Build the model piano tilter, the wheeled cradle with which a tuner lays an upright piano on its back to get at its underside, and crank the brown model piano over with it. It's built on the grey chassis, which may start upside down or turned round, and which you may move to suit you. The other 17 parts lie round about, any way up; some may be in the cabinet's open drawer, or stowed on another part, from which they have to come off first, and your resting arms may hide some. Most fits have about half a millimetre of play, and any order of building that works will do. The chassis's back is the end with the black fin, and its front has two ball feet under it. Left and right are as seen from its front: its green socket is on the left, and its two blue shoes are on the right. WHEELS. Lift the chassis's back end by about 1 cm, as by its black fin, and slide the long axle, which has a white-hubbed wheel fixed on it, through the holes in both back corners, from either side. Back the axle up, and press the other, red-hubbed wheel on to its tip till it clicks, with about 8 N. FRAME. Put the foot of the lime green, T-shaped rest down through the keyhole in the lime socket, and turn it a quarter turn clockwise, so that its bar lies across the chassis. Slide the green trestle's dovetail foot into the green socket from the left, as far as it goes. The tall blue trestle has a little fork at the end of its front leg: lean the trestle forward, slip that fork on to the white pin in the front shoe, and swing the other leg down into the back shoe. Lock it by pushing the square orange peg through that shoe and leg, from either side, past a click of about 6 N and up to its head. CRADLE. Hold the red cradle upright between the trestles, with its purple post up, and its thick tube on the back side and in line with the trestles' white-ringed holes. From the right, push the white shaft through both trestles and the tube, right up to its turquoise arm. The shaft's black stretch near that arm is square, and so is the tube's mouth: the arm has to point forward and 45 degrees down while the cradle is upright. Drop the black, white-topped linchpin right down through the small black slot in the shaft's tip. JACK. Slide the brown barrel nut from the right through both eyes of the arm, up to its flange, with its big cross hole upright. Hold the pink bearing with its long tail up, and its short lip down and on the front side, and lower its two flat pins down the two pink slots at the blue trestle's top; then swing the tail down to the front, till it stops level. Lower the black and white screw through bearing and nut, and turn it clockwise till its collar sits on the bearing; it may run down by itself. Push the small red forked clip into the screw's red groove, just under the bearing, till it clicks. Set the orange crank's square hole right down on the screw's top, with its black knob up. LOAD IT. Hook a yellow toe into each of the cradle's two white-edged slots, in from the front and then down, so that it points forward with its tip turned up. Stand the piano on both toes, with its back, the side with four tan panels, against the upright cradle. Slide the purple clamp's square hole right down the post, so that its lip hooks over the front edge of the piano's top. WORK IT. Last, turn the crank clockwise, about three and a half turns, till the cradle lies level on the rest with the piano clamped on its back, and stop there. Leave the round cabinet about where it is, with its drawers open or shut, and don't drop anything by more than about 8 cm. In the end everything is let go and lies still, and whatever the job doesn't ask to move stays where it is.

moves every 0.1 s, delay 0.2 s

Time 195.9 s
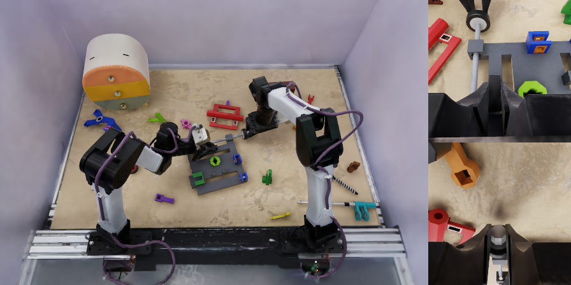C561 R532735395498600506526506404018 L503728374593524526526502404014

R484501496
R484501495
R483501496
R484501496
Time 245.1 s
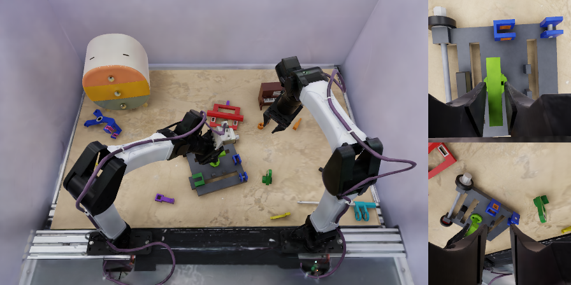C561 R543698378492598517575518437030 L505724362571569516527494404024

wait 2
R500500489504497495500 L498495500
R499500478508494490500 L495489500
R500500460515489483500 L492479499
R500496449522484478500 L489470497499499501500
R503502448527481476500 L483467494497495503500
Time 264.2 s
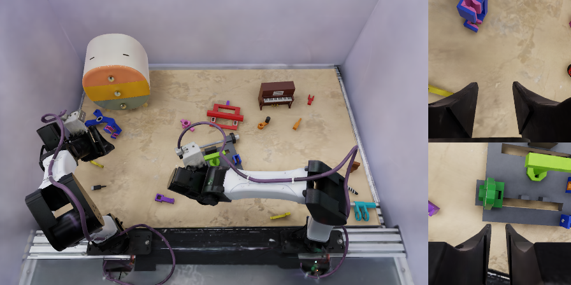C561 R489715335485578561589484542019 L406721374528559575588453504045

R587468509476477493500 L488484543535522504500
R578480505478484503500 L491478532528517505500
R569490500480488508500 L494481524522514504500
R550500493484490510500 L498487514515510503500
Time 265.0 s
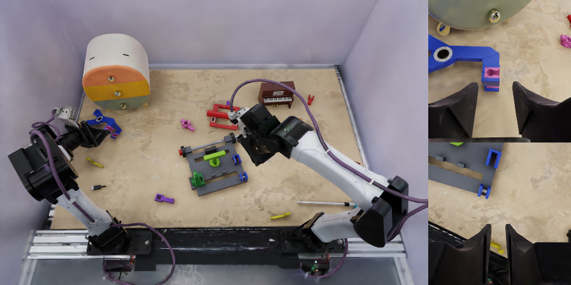C561 R530699346481591536581493559019 L399723392550524583583458463045

R497501489496493504500 L500495502503503500500
R497501489496494503500 L500497502502502500500
R498501490497495503500
R499500491497496503500
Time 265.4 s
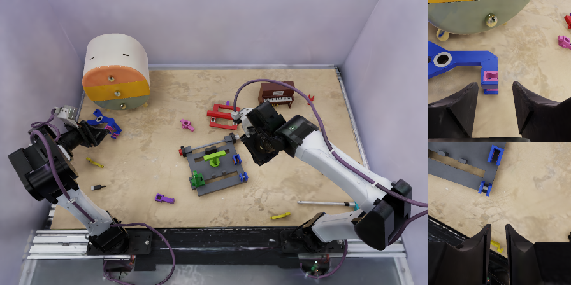C561 R531699346478592533579497562019 L399721393552522583582460460045

R500500493498498502500 L501502499
R500499496
hold
hold
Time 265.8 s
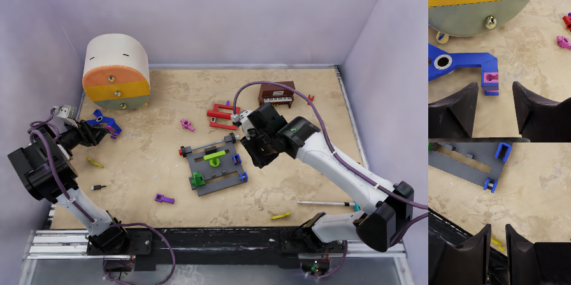C561 R530699343474592530576500565019 L399721393552521582582460458045

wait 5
L504506504
L508511509
L508511509499501500500
L508512511
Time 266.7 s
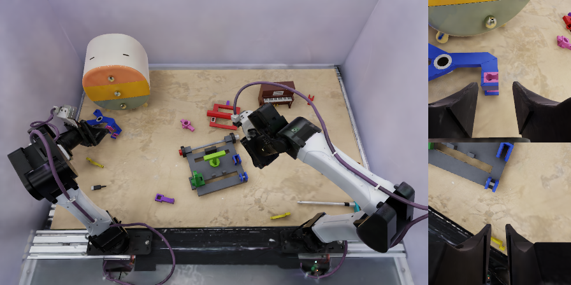C561 R530699343474592530576500565019 L399721393552521582582460458045

L508510512
L506508514
L505507514
L504504513
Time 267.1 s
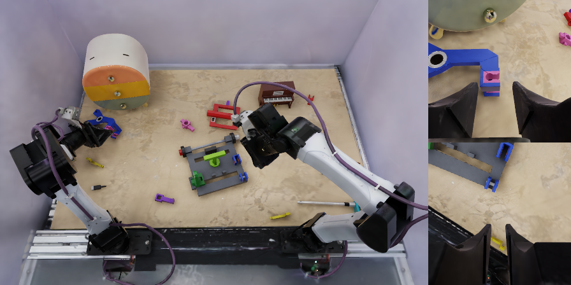C561 R530699343474592530576500565019 L401726394554522581580458458045

L503503513
L503503513
L504504513
L503503511
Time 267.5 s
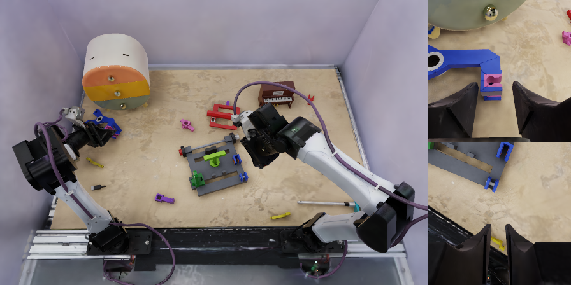C561 R530699343474592530576500565019 L402728396554522581580458458045

L502500510
L501498508
L501497508
L501498507
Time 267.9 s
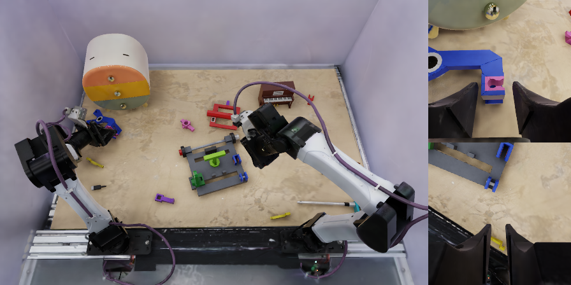C561 R530699343474592530576500565019 L403730397554522581581458458045

L501498507
L501498506
L500499504
hold
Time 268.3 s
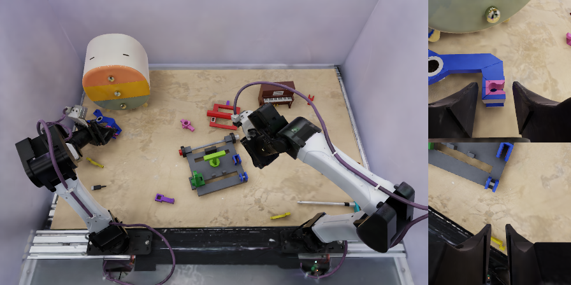C561 R530699343474592530576501565019 L403729398554522581581459458045

hold
hold
L500500499500500500460
L501500499500500500460
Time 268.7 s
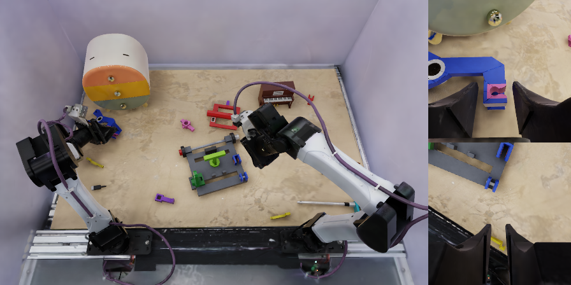C561 R530699343474592530576501565019 L403729399553522582582460459045

L501500499500500500466
L501500499500500500476
L501500499500500500475
L501501499500500500475
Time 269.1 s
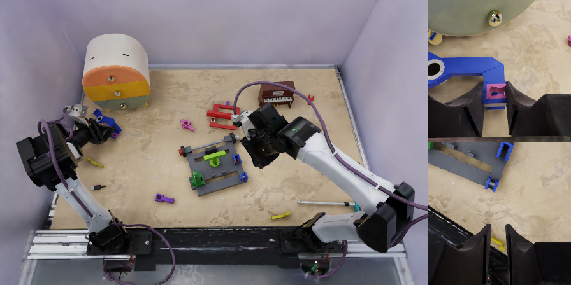C561 R530699343474592530576501565019 L403729399552522582582460459025

hold
hold
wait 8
R498494505498506503500 L500494499
R495488510497513506500 L500487499
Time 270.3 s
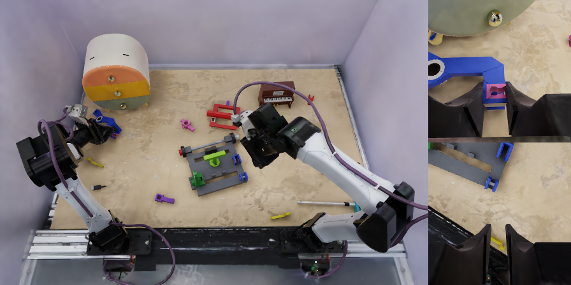C561 R530699343474592530576501565019 L403729399552522582582460459025

R490477519494524512500 L501475497499500499490
R483465525493532518500 L501464494499499498490
R479458527492536522500 L504459486499498496490
R478457525491538524500 L506460479499497494490
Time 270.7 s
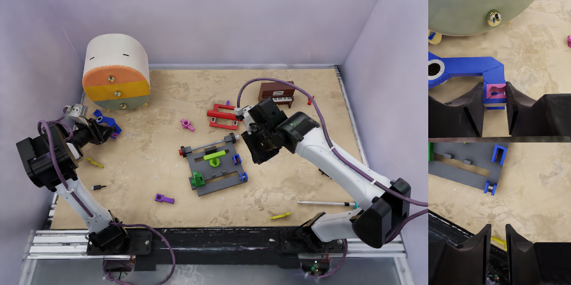C561 R529695349475591531587507549019 L404727399553523582581458460025

R477459521488538525516 L510470469497497491490
R477460520487538526516 L512477465496496489490
R476461519486538527512 L514478456496495486490
R475462519485538528500 L517475450496494484490
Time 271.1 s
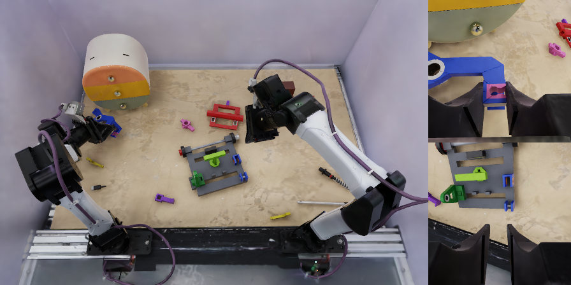C561 R523685358469588536595526518028 L407719393552521583581455462025

R473462517485537529500 L530465446497496483490
R472462517484536530500 L540456446498498483490
R470464513483535531500 L554450453497503484490
R469465511483534531500 L563450459495507484490
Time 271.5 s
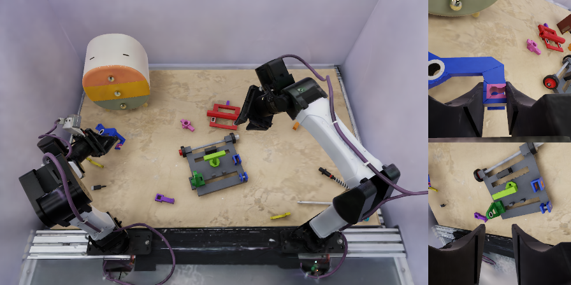C561 R515674368462584539583550474035 L415712376548519586575441471025

R470469507483531530500 L569453467491513485490
R470471506485528529500 L575458471488517485490
R473475503488522525500 L572462476485519487490
R475478500491516521500 L569456483486520490490
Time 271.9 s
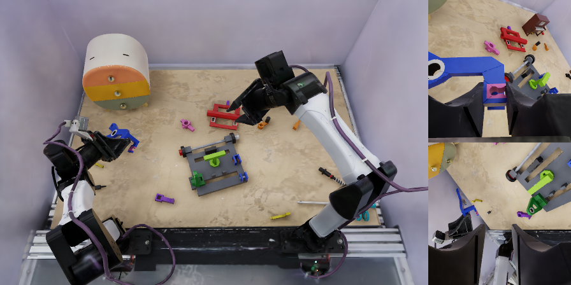C561 R510668372456581540559559445035 L433696366558513581567436462025

R480484497495509515500 L566451489489520493490
R485488495497504510500 L566449492491520495490
R490489494499501507500 L565449494492519496490
R491488494501499505500 L565450497492518497490
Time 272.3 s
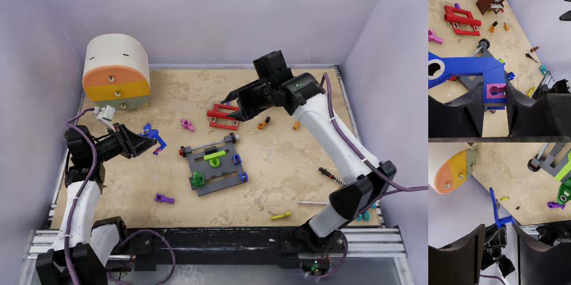C561 R506664375451577541537561430035 L458683360578514561549427453025

R492489493502498504500 L564449500494516497490
R492489493502497504500 L564447501495514497490
R493490493502497503500 L558450503496511498490
R496491495502498503500 L552453503497508498490
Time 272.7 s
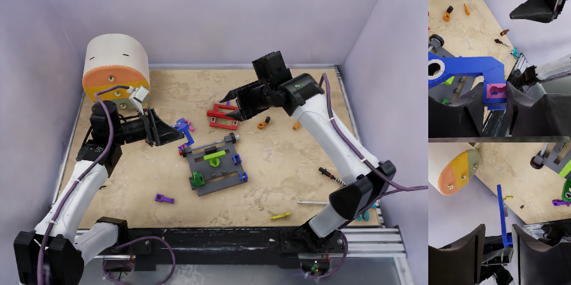C561 R505664375450577541534561428035 L481669357592515538534422448025

R499493496 L539461504498505498490
R501494498 L530468504498502498490
R501497499 L515478504
R501500500 L506484505
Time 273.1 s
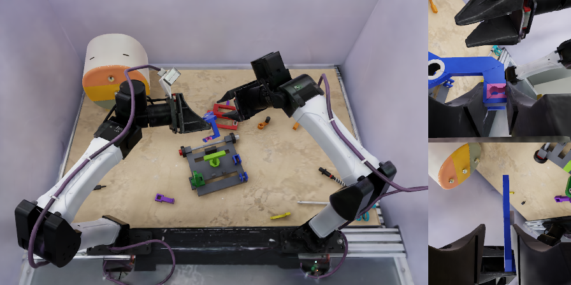C561 R504662374448575541534562430035 L498658356596514524525419447025

R500503501 L500487504
R500503501 L498487504502498499490
R500503501 L499487504503498499490
R500503501 L499486503503498499490
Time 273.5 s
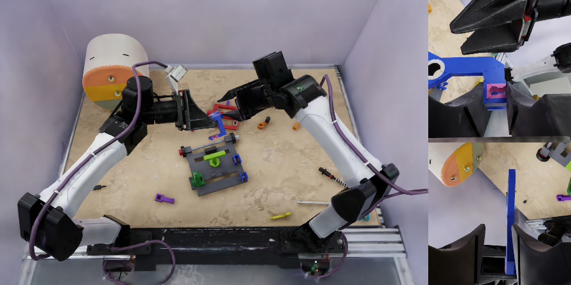C561 R504661373447574542533564430035 L501657357596515523525418449025

R500503501 L499487503503498499490
R500503501 L499491502
R500503501 L499497501
R500503501
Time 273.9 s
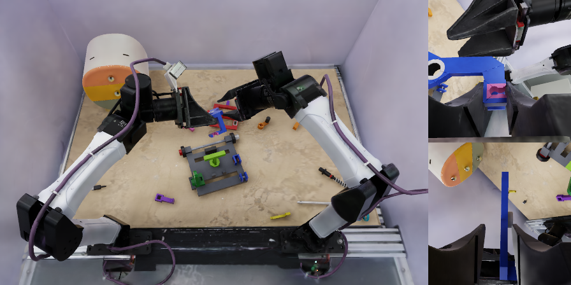C561 R504661373447574542533564430035 L501654358596514525525418448025

R500503501
R500503501
R500503501
R500503500
R500503500
R500502501
hold
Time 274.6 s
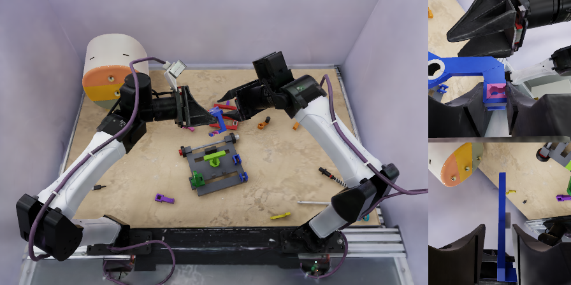C561 R504661373447574542533563430035 L501653358596514526525419448025

hold
hold
R498504502500499499500
R496508504
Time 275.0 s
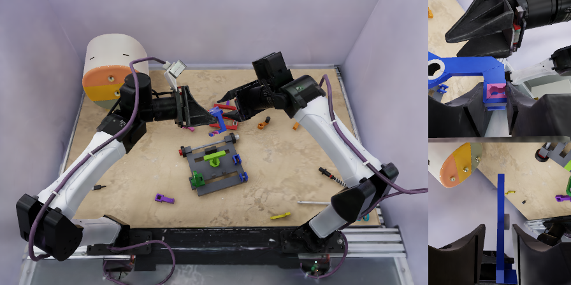C561 R504662373447574541534563430035 L501653358596514526525419448025

R492513507499499499500
R490516509
R489516509
R490514508
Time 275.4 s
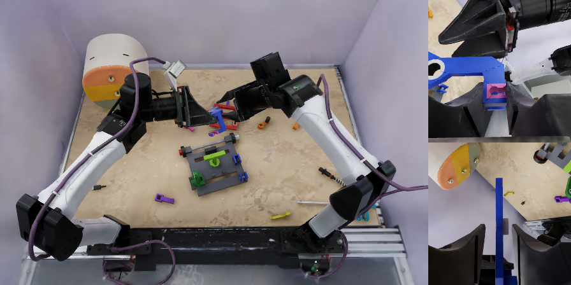C561 R503664375448575540534561429035 L501653358596514526525419448025

R491509507
R491505507
R492505507
R493504505
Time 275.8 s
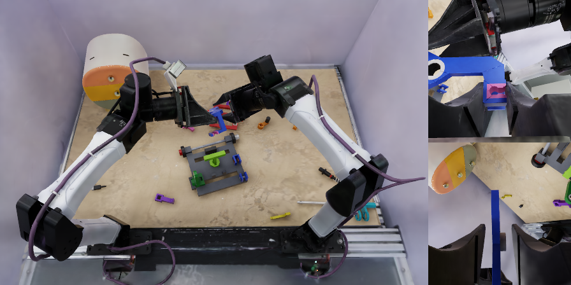C561 R501669376448576539535560428035 L501653358596514526525419448025

R494505505
R494505505
R494505504
R496504503
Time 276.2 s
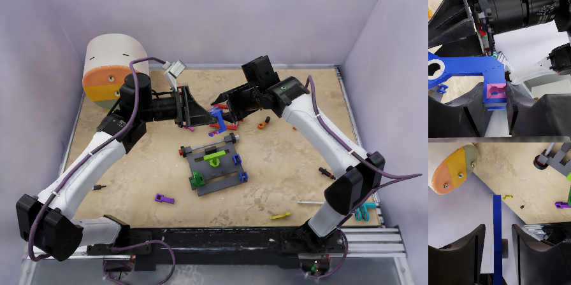C561 R499670378448576539535561429035 L501653358596513526525419448025

R497502502
R498501502
R498500502
R499501501
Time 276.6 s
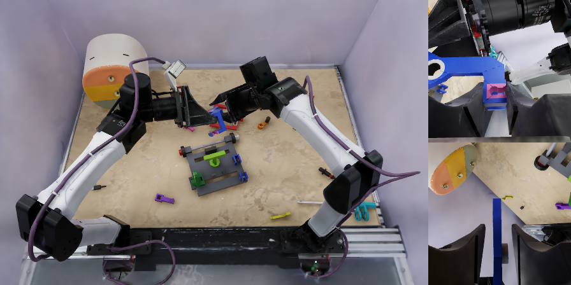C561 R498671378447576539536561429035 L501653358596513526525419448025

R499501501
R500501501500501500466
R500499501500501500466
R500499501500500500477
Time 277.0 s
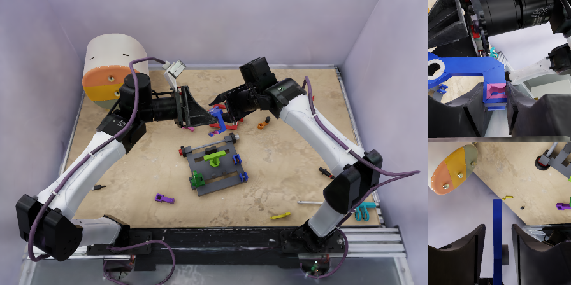C561 R498672378447575539535561429029 L501653358596513526525419448025

R501499501500500500491
R501499501500500499491
R501499501500500500491
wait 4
L500500500500500500514
L500500500500500500514
L500499500500500500514
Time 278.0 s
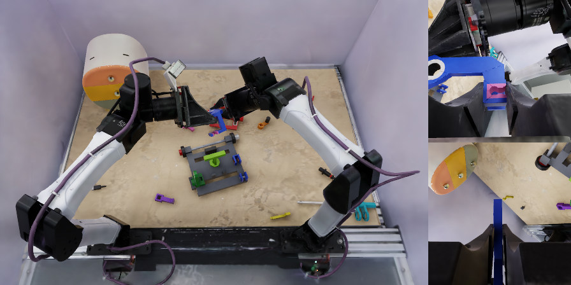C561 R498672378447575539535561429010 L501653358596513526525419448025

R500497500
R500494499
R499493499
R499493499
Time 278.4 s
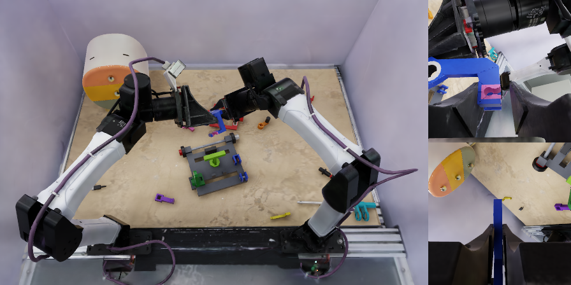C561 R498673379448576538536560428010 L501653358596513526525419447038

R500493499
R500495499
R500496499
R500496499
R500496499
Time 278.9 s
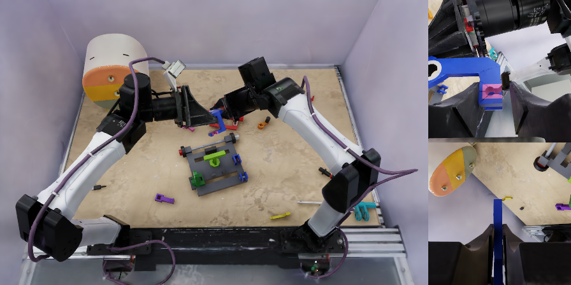C561 R498673379448576539535561429010 L501653358596513526525419447038

R500497499
R500497499
R501497499
R501497500
R500497499
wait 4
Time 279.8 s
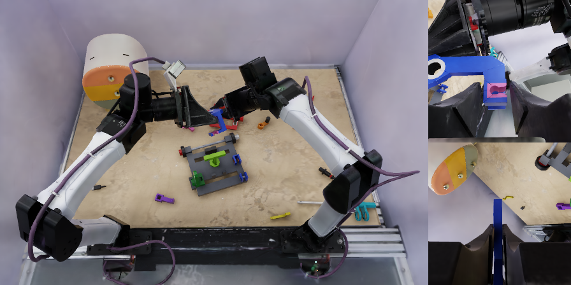C561 R498672378447575539535561429010 L501653358596513526525419448038

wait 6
L491499499
L483498497
L474497493
L466495491
L470497488
L476502488
L487507490499503502500
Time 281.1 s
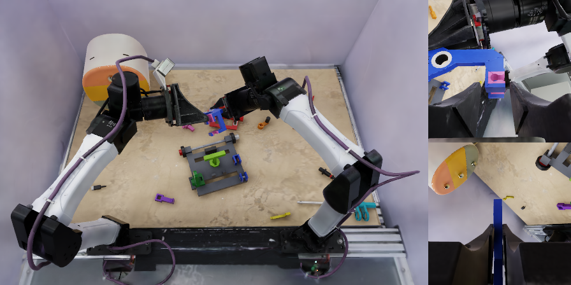C561 R498671379447575539535562429010 L494650357595512528526419448038

L493510494498503502500
L496510496
L497508498
L497507499
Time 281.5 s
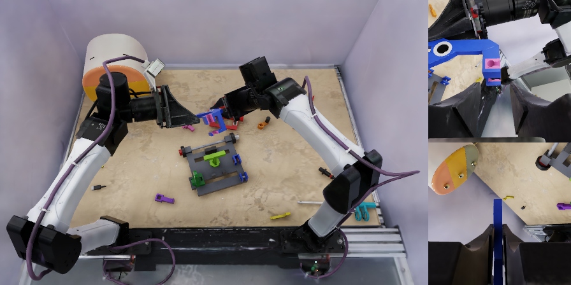C561 R498671379447575539535562429010 L490649355596512526525419447038

L497507500
L497506500
L498506500
L500506499
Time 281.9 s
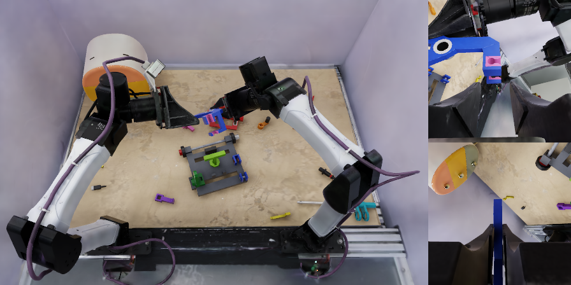C561 R498671379447575539535562429010 L489650355596513526525419447038

L500505499
L500503499
hold
hold
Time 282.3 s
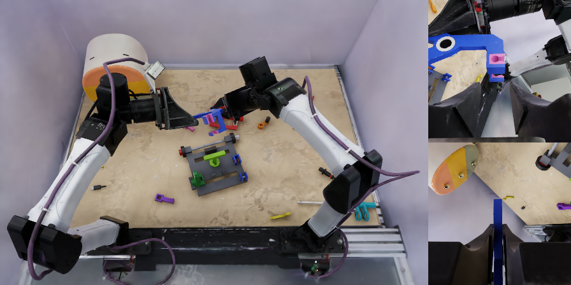C561 R498671379447575539535562429010 L489651355596514525525419448038

hold
R506507495502495493491 L494511497500495503500
R512512490504490487491 L487522494500491507500
R521520482507481478491 L476542490499484514500
R529527476508474470491 L467554491498479520500
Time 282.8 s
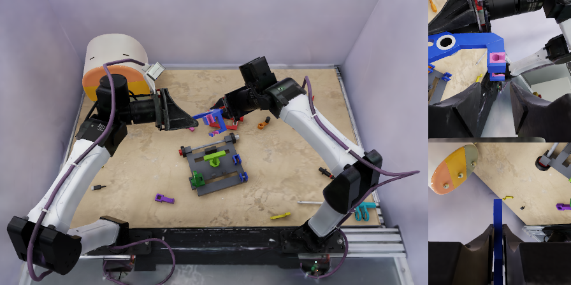C561 R498672378447576539537562431010 L489653354596514526526419448038

R534531474509468465491 L465560492497480524500
R536532474509464463491 L466561494496482526500
R536535481507460464491 L472553498496486523500
R535538488505458464491 L475547500496488521500
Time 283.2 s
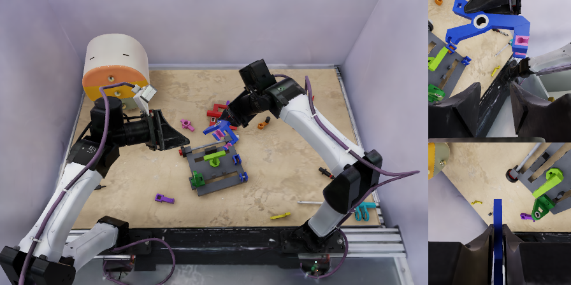C561 R505681371460585534569552450010 L480667347586531540548425454038

R530549507502457467491 L483531501498492514500
R526559522500458468491 L490518503499495509500
R517560519499460471491 L495509504500497506500
R513555510499462473491 L498505504500498504500
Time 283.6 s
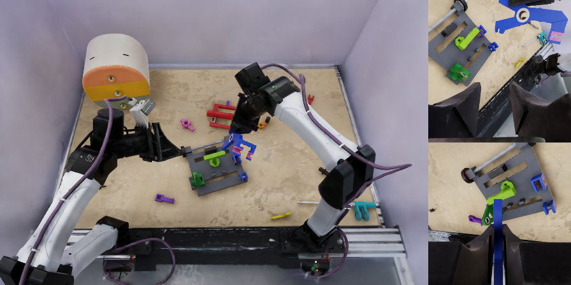C561 R511691368472592526592533481010 L475677346578544545561431461038

R509543496500466477491 L499503504500498503500
R505535489501471480491 L499502504
R504532483501479485491 L499501504
R507534481499486488491 L500501502
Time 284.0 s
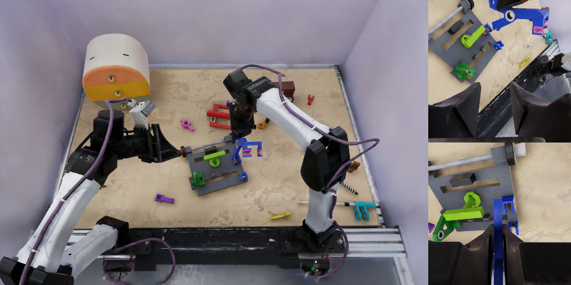C561 R515707371486597518598511513010 L473679347575546547564433462038

R510529486499493491491
R509519491501497495491 L501498500
R504507497502499497491 L502497500
R502500498502499498491 L501497500
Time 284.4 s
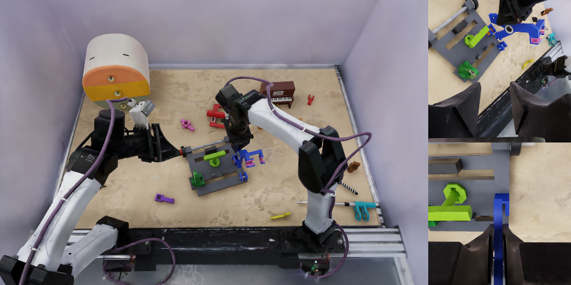C561 R516719364494599515596502528010 L473680347574548547566434463038

R501494499 L501497500
R502493498 L500497501
R503493497 L500497500
R503493497 L500497500
